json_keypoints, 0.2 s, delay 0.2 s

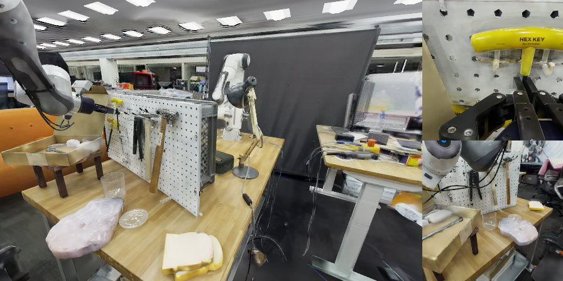R 695 396 321, 94 -12 -30, -13 -99 -1, 7. Camera 147 -439 464, 84 45 -30, 48 -88 3
{"arm": {"points": [581.4, 411.4, 357.8, 696.5, 409.7, 321.5, 692.9, 383.2, 321.3]}}

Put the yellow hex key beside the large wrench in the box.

{"arm": {"points": [543.1, 407.7, 391.9, 649.6, 403.4, 335.9, 646.8, 383.6, 335.5]}}
